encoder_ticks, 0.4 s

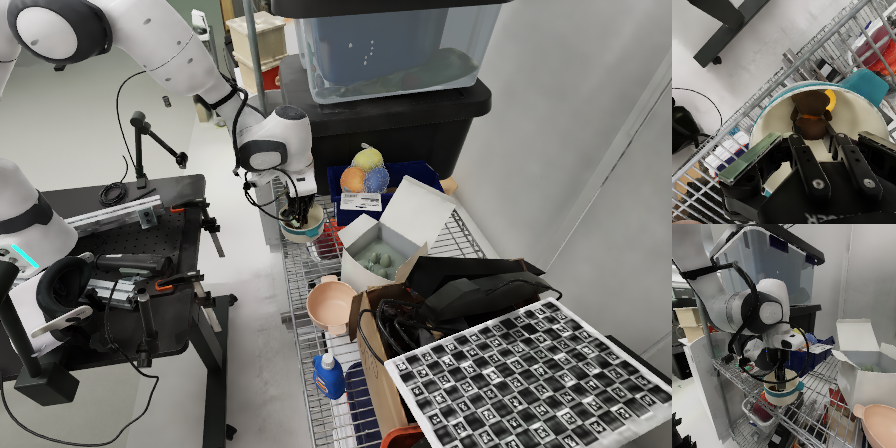R joints 3 45 3 -108 -7 153 47, 614 71 23, 0 -1 -100, 60 80 -1, 28. Camera 613 -675 776, 9 69 -72, 99 -13 0
2086,2560,2082,823,1973,3784,2587,28

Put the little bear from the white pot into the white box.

2077,2463,2090,792,1973,3719,2564,0
